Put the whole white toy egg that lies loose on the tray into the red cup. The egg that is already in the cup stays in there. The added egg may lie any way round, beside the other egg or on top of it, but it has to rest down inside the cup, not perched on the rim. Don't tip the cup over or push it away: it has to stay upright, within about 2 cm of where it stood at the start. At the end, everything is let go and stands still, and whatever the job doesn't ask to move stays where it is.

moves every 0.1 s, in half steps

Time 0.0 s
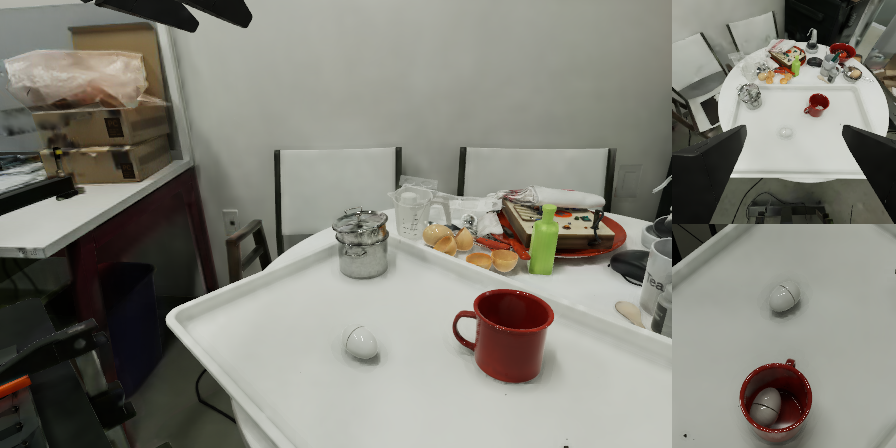C523 R476497352557565550566500425086

R507518506500506504500
R513536509502512508500
R526566517502524519496
R533584522503536530500
R535588523503542534495
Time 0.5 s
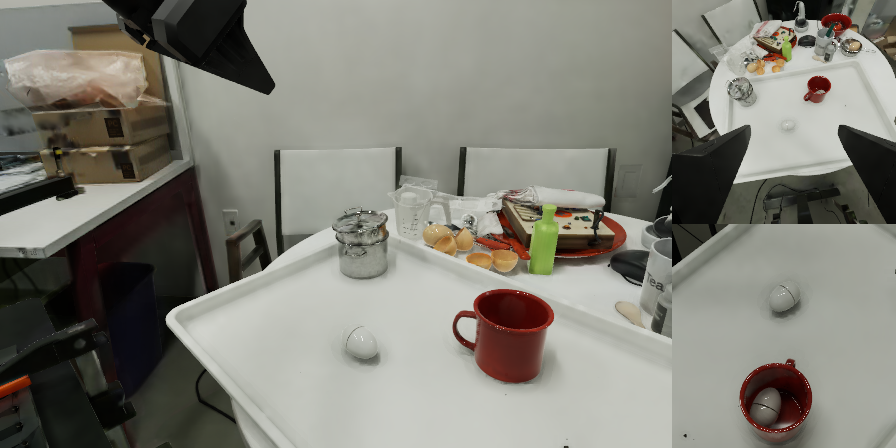C523 R481512356555574540550509414080

R534582521504544536500
R533572522506546535500
R530570521506546535500
R529568519504546536495
R529566519504544536495
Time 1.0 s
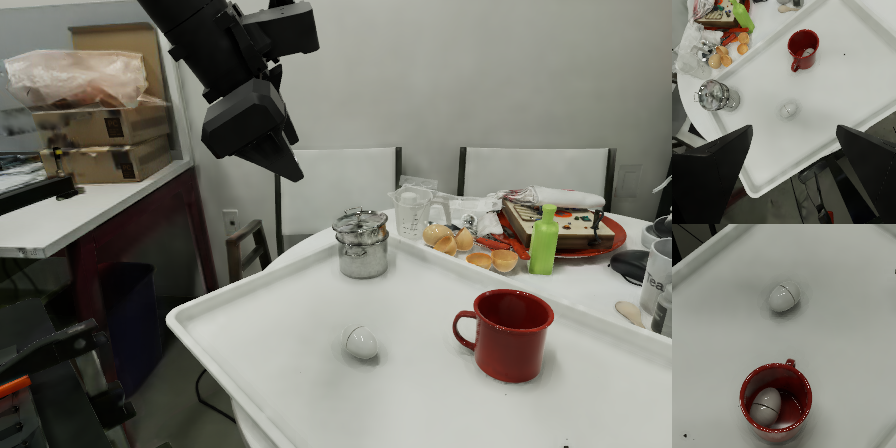C523 R489531361542588522508520402075

R529564519506544535500
R527564520506546535500
R526564521504546536500
R526564521504544536500
R527568520506546535500
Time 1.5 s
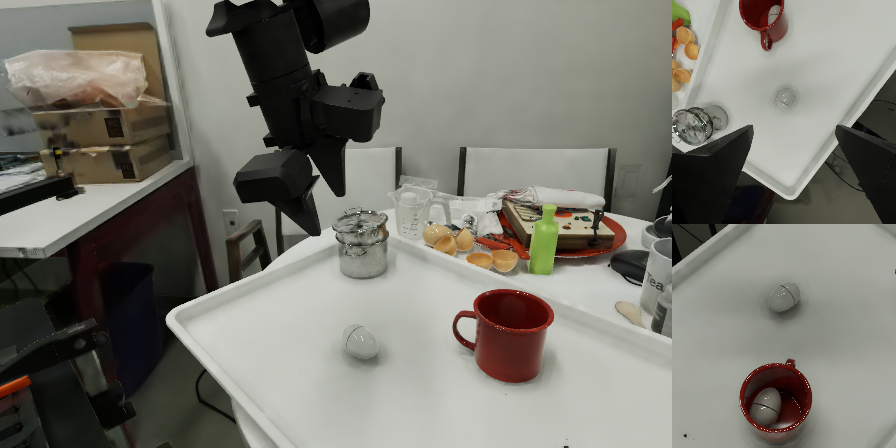C523 R496548365520597511463518409075

R526570521506546535500
R526576521504546536500
R526580523504544536500
R525586524505542533500
R521592525505540533500
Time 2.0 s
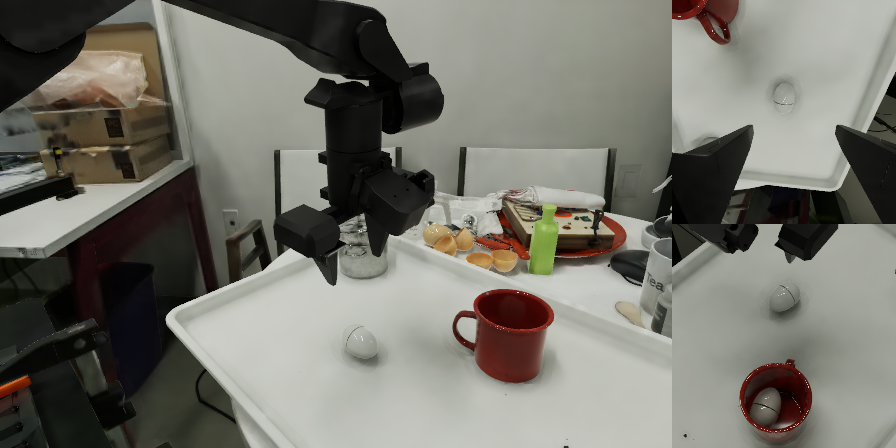C523 R502569370494599511428504431075

R514586520502530523500
R509576518502516513500
R503558512500506504500
R502544508
R500522504
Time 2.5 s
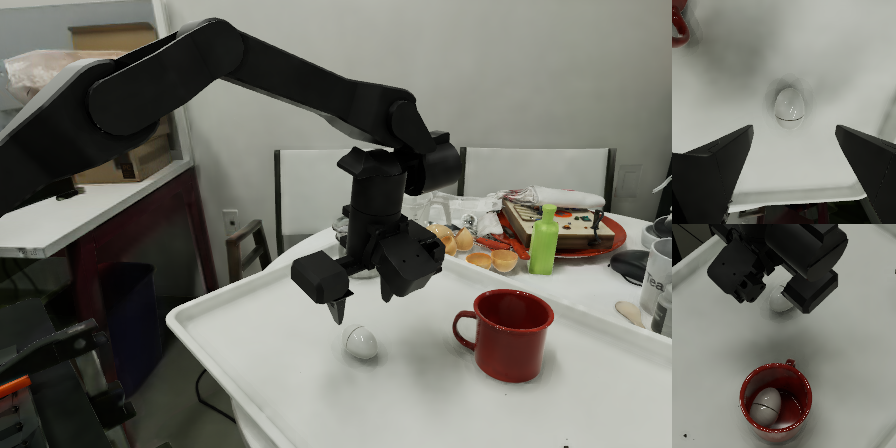C523 R503585372487598513421497439075

R499508503
hold
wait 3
R500514504
R498530510
R496540511502498499500
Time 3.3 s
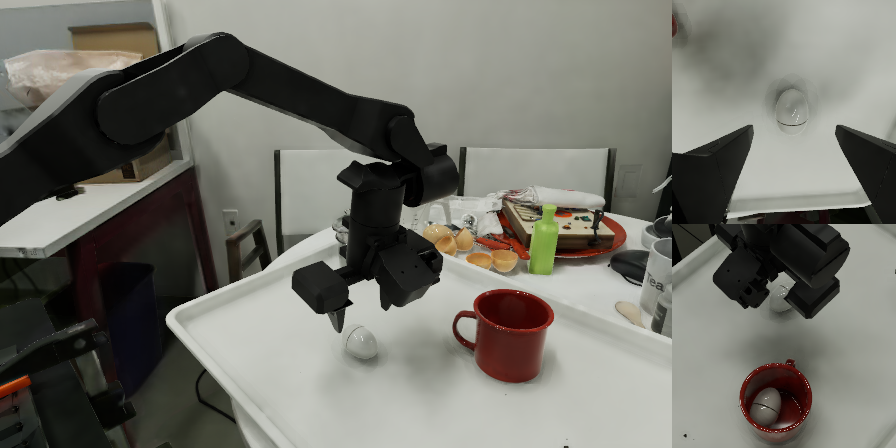C523 R503589374487598513421497439075

R495546509
R495540509
R494536505
R495526504
R497522504
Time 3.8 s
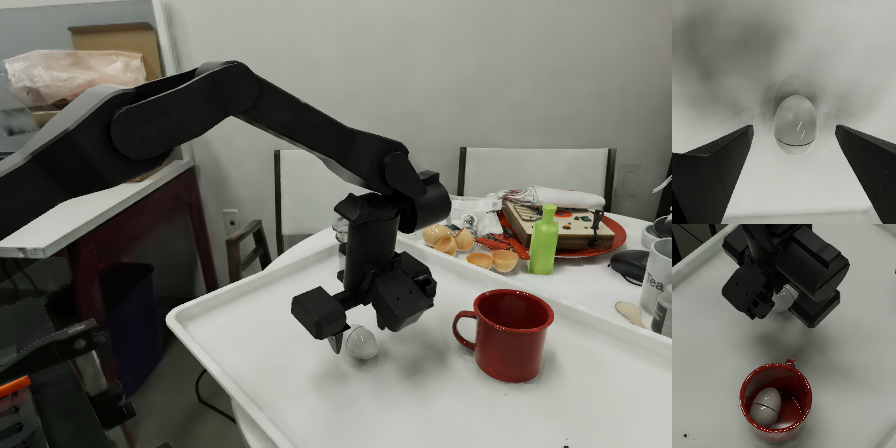C523 R501597375487598513421498439075

R499510503500500500460
R501502502500500500460
R500500500500500500469
R501500502500500500491
R498502501498500501495
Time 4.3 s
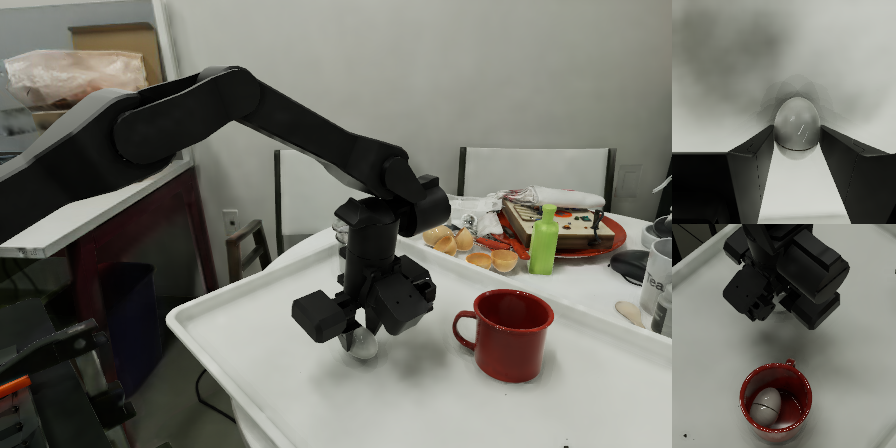C523 R501598375487598513421497439036

R503498501500500500495
R500502500500500500494
R500502500500500500504
hold
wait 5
R502480499
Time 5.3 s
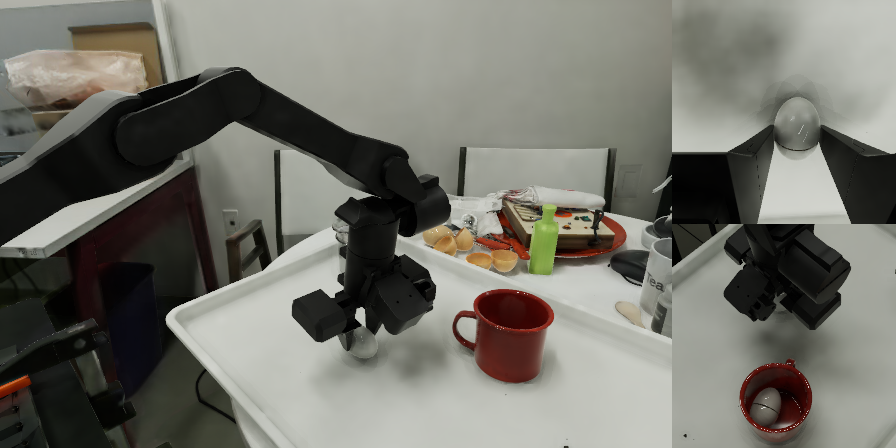C523 R501598375487598513421497439036

R502460499
R514434498499482489500
R526418494497466479500
R535424490493456470500
R540436490492454469500
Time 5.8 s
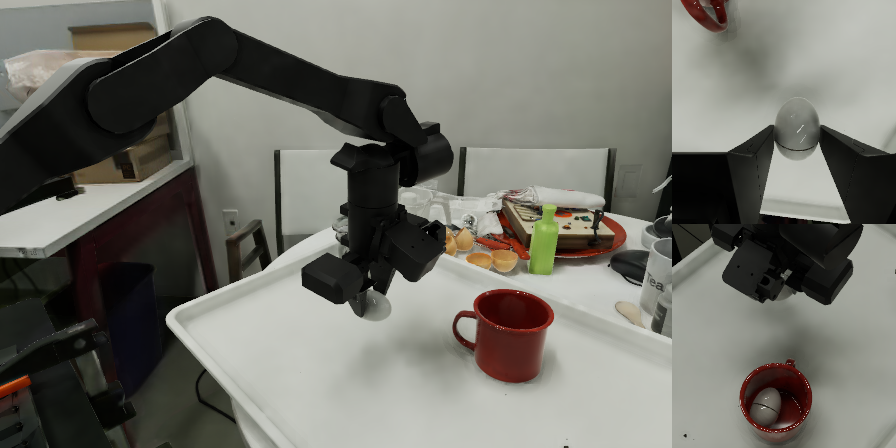C523 R507582374498600508437505423036

R543454488492450469500
R545460487494450469500
R547466487493452468500
R547470487493452468500
R550474485492450469500
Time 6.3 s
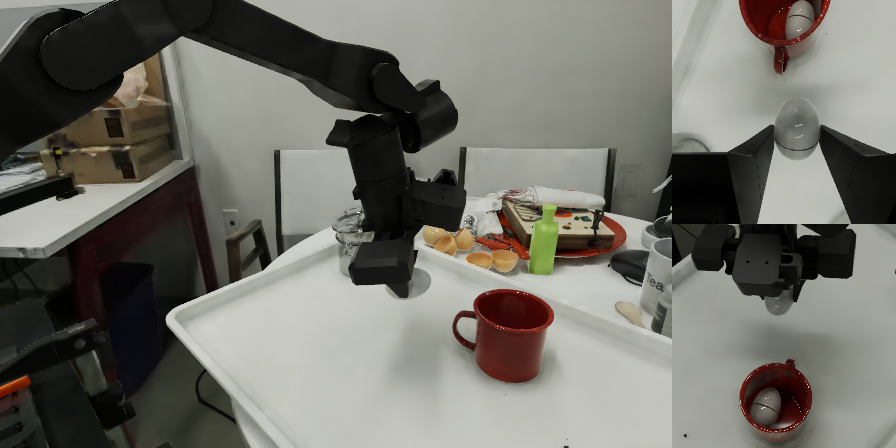C523 R518574372521597508478513403036

R551478487492450469500
R553482486492452469500
R555484485493450468500
R559486485493450468500
R563486483493452468500
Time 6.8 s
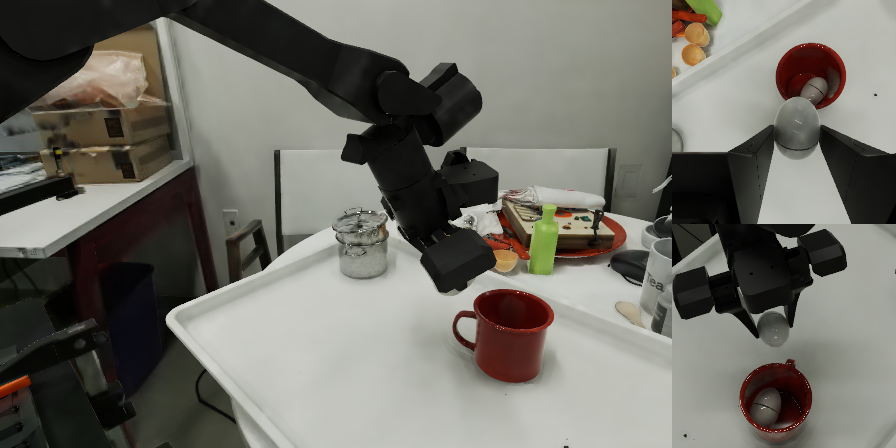C523 R532570368541589517524507403036

R567490483493456472500
R567496483492458475500
R558500483497474484500
R545502487498490492500
R524500495
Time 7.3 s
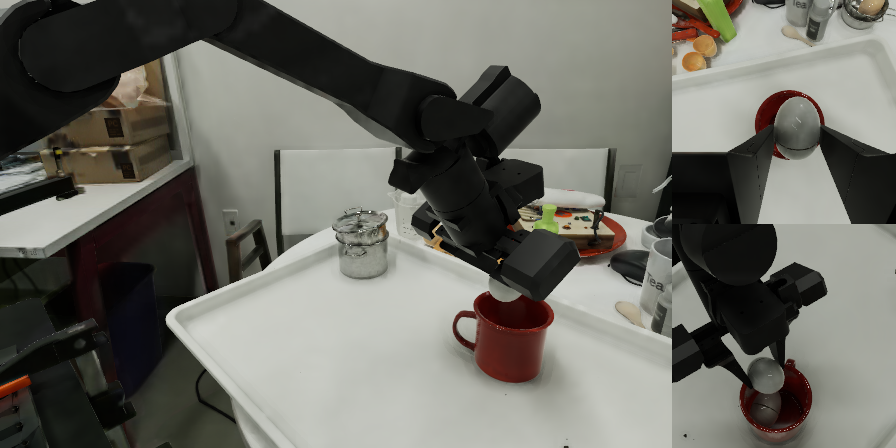C523 R546570365549583525546500411036

R508498498
hold
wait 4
R511506510
R525510519
R524526517
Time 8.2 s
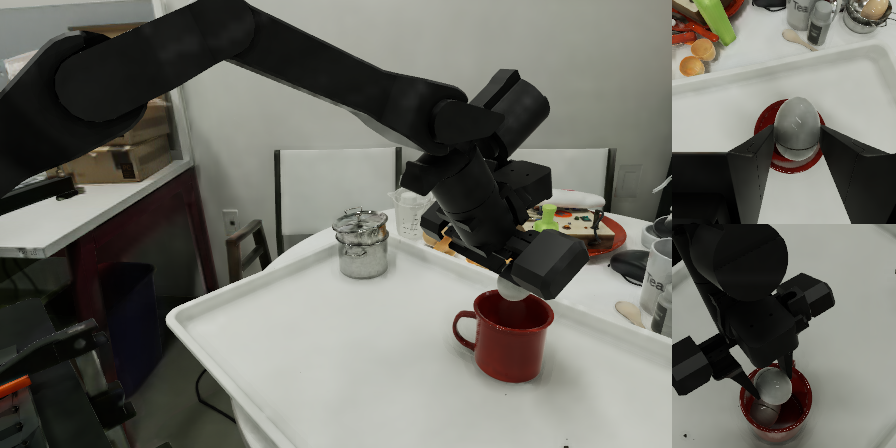C523 R549572367549583526547500412036

R517540512
R510544506
R505540502
R503534501
R500532500
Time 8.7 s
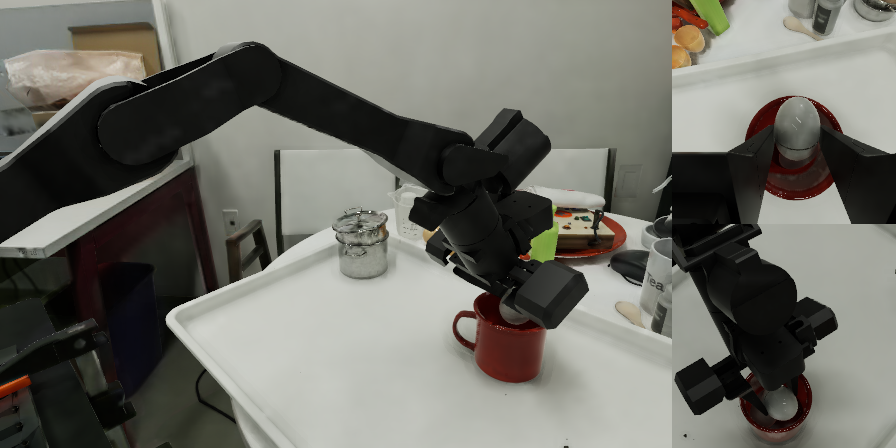C523 R551581368549583526547500412036

R500524500
R499520498
R500512500
hold
hold
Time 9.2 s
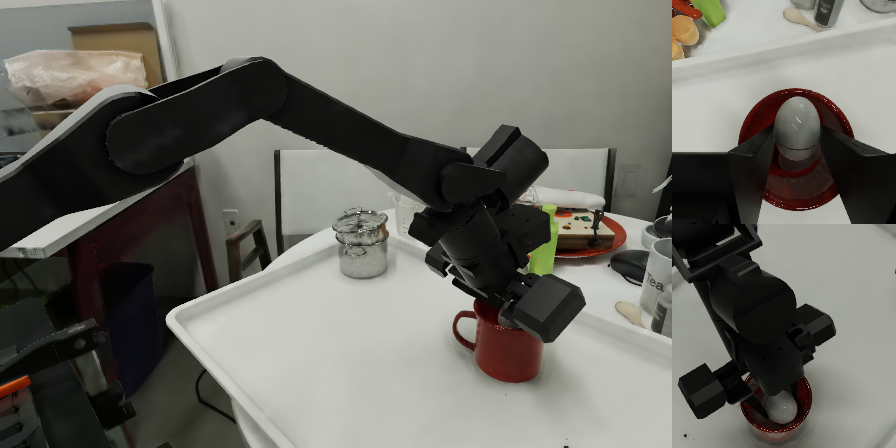C523 R551584368549583526547500412036

hold
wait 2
R500498500500500500514
R500498500500500500510
R500500500500500500505
hold
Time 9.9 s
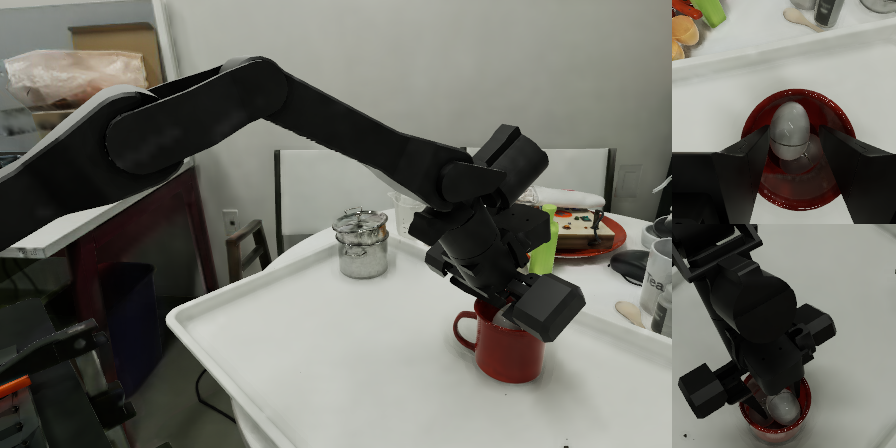C523 R551584368549583526547500412044

hold
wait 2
R497488499
R496474495
R491452495
R488440493
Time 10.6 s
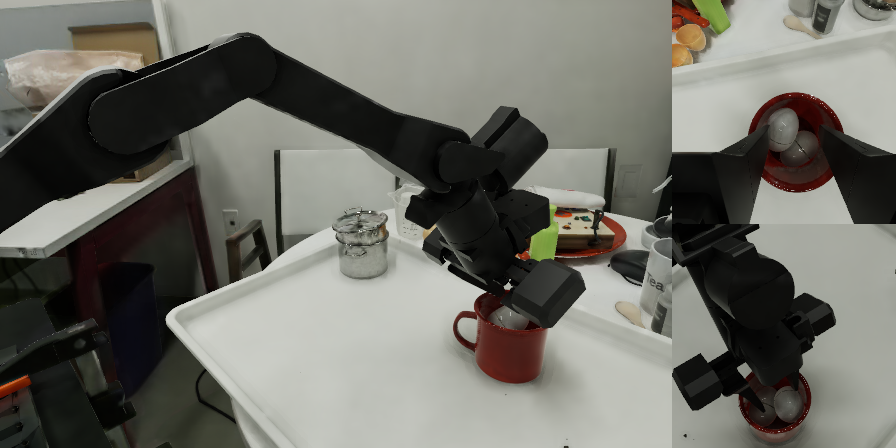C523 R549578368549583526547500412044

R477424489500500500540
R470416483500500500540
R465424483500500500527
R465436483500500500505
R471454485
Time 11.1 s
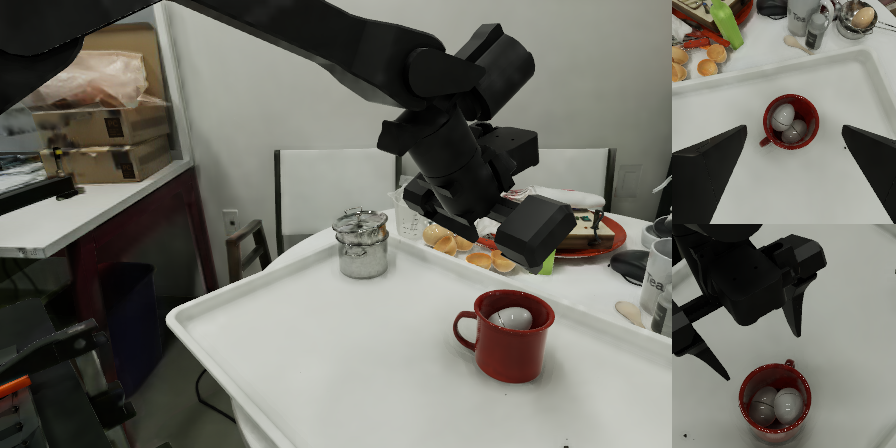C523 R543560364549583526547500412086

R475466485
R487482491
R495494498
hold
hold
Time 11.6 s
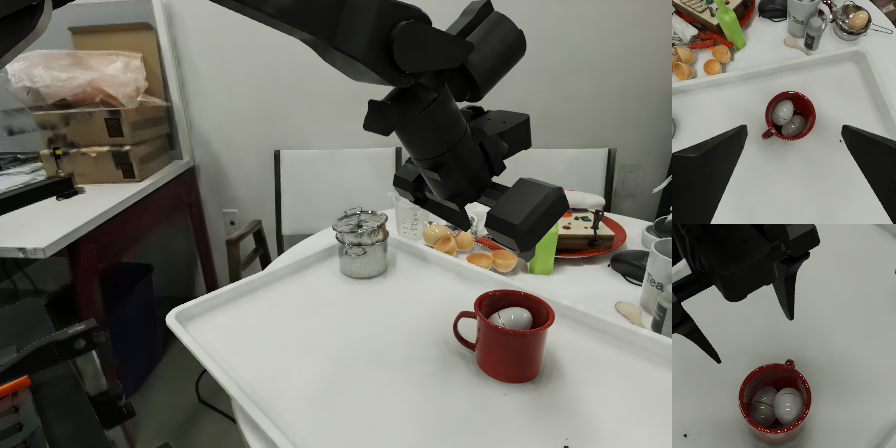C523 R540556363549583526547500412086

hold
hold
hold
hold
hold
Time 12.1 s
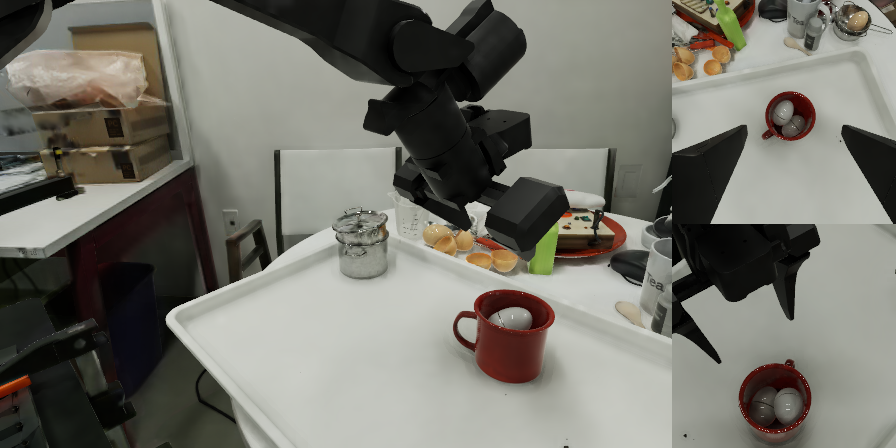C523 R540556363549583526547500412086

hold
hold
hold
hold
hold
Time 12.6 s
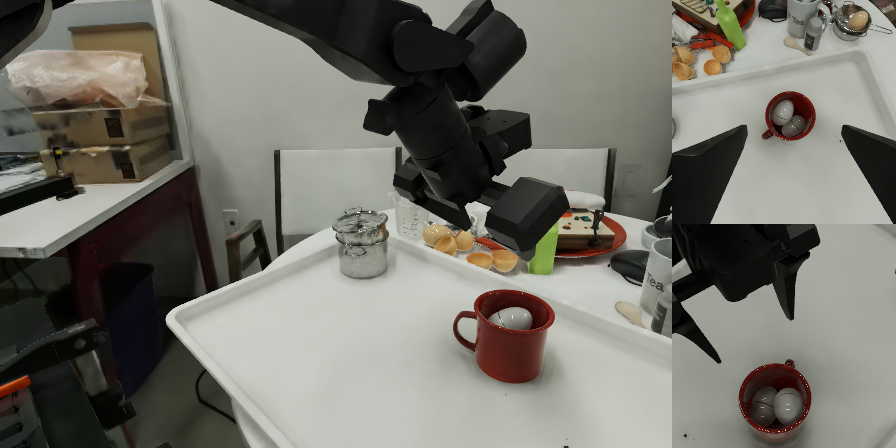C523 R540556363549583526547500412086

done
